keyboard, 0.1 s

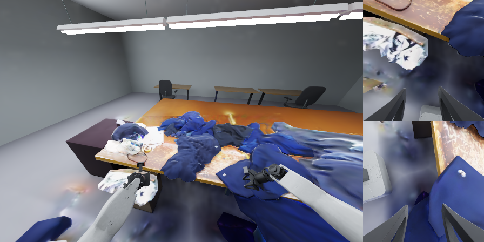R 434 704 380, -50 85 18, 32 -1 95, 48. L -240 669 378, -10 84 53, 98 0 18, 46. Base. Camera 893, 0 51 86, 100 -1 0

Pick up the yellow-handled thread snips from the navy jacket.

R> d2 f4 s2 k1 q3 l1 x1 L> d3 w1 k1 l1 x1
